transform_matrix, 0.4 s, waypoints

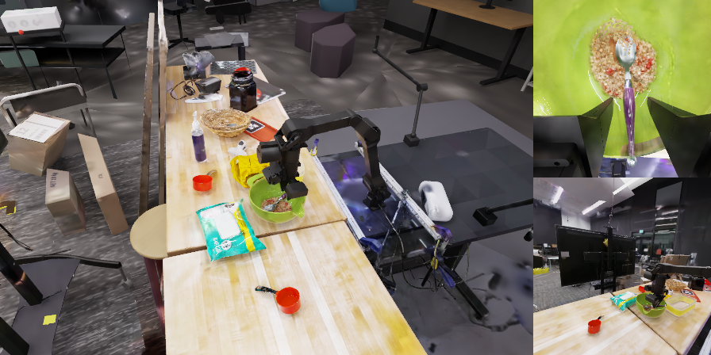R 364 -61 66, 5 -1 -100, -9 -100 1, 44. Camera 788 670 831, -33 -69 -64, -90 43 0
matrix: 0.995 -0.090 0.052 0.364 -0.089 -0.996 -0.014 -0.061 0.054 0.009 -0.999 0.066; gripper: 0.044

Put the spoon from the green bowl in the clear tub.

matrix: 0.995 -0.089 0.047 0.364 -0.088 -0.996 -0.011 -0.061 0.048 0.007 -0.999 0.062; gripper: 0.045
